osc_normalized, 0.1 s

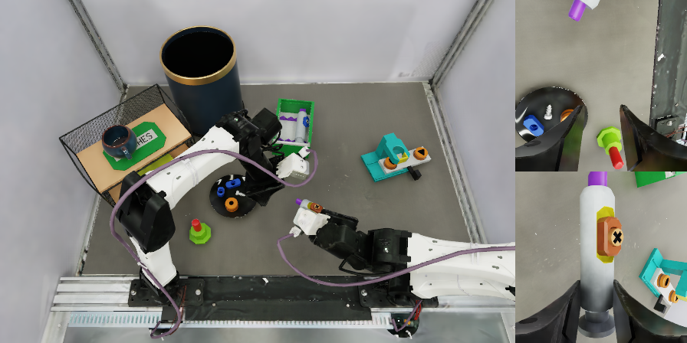R 162 -132 126, 73 32 -61, 69 -39 61, 32. L 213 37 168, -24 -45 -86, -97 7 24, 39. Camera -157 31 965, 48 3 -87, 1 -100 -3

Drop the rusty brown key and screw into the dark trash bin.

[0.000, 0.000, 0.000, 0.000, 0.000, 0.000, 1.00, -0.012, -0.093, 0.009, -0.057, -0.018, -0.085, 0.08]
